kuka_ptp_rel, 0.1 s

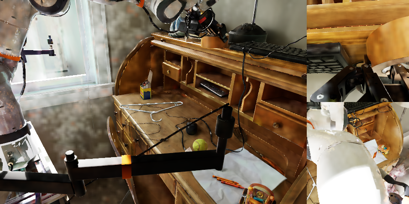R joints -14 28 -10 -79 18 154 -16, 812 -318 633, 70 -22 -68, 30 95 0, 28. Camera 11 -854 751, 57 71 -41, 78 -62 0

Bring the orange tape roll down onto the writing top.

PTP_REL {A1 0.74, A2 -2.65, A3 -0.29, A4 -3.87, A5 -0.35, A6 1.33, A7 0.09}
GRIP(0.0)
